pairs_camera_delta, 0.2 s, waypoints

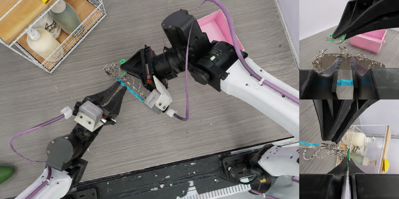R -61 -78 565, -88 31 37, -46 -35 -81, 4. L -80 -30 583, 56 -83 0, 82 56 -12, 12. Camera 764, 0 -18 -98

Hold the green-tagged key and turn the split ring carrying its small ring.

R: position x=+0 y=+0 z=+0 rotation rx=-0.1 ry=+0.0 rz=+0.0 grip=-4 | L: position x=+4 y=-7 z=-2 rotation rx=+0.4 ry=+0.0 rz=-0.3
